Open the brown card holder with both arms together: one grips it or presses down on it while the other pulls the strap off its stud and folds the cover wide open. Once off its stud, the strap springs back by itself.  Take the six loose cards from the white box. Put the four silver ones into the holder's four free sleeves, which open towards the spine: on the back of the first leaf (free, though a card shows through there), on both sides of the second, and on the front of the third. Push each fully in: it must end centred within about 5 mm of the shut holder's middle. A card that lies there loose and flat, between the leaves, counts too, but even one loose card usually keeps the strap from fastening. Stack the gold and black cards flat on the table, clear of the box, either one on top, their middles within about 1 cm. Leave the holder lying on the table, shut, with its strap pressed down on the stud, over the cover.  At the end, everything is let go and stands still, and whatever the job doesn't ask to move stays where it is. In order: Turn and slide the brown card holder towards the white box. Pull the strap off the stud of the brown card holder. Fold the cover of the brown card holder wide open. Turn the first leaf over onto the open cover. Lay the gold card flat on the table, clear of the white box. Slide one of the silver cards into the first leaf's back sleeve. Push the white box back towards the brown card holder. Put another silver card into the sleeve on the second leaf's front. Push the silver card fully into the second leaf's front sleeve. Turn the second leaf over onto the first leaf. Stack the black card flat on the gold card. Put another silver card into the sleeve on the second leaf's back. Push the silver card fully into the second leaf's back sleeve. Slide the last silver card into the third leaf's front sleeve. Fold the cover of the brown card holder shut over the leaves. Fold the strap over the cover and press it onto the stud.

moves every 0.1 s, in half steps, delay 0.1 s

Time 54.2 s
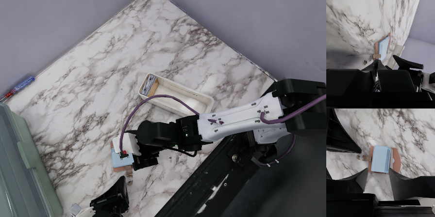C573 R475674265424562479472499596064 L466679246475560576485420558000

R502506500
hold
L501504498
L501504498
L501504498
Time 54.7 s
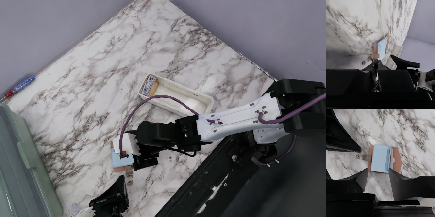C573 R475675265425563479472499596064 L466678246475558577484419556000

L501504498
L501504498
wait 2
R500512498498508500500
R499520496498514500500
R497528495498520500500
R500530492498520500500
R504530493498514500500
R505530497498510500500
R506526499498508500500
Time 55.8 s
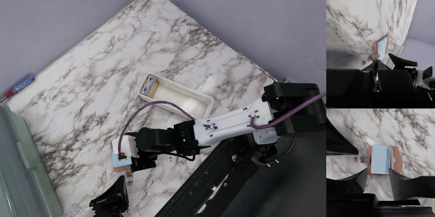C573 R474678264423563485480498598064 L466678246475558577484419556000

R506524499
R507524496
R509520496
R511516495
R511514495
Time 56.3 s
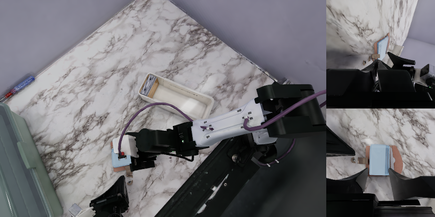C573 R473681265423562487482498598064 L466679246475559577484419557000

R511512493
R511512495
R511512495
R511512495
R505504497
